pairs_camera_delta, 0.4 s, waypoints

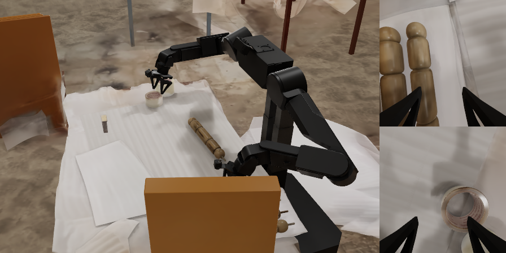R -162 -191 2284, -25 89 37, -65 -44 62, 67. L 136 234 1664, -49 76 44, -12 -55 83, 57. Camera 1239, 0 -83 -56

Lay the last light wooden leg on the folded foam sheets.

R: position x=+0 y=+0 z=+0 rotation rx=+0.0 ry=-0.1 rz=+0.1 grip=+1 | L: position x=-87 y=-68 z=+106 rotation rx=+0.8 ry=+19.0 rz=+14.0 grip=+2
